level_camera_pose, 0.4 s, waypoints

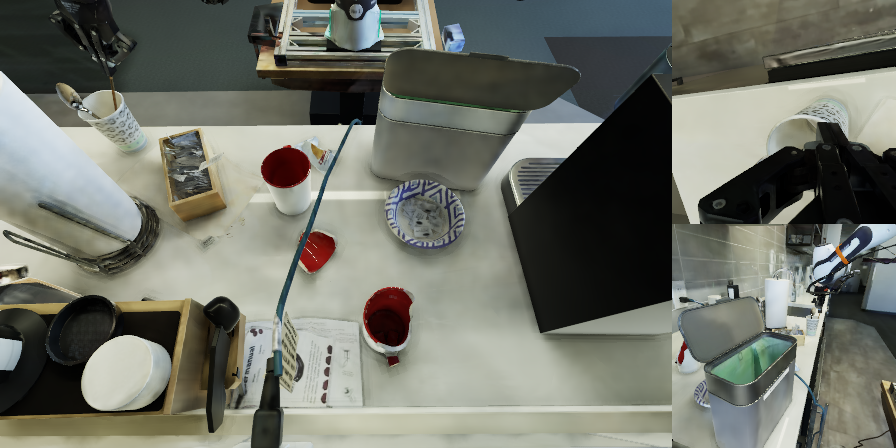R -437 389 539, -33 94 7, 92 34 -19, 4. Camera 557, 0 89 46, 100 0 0
R391597385467594507592534481004

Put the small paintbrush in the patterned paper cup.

R390602383467594503593533481000
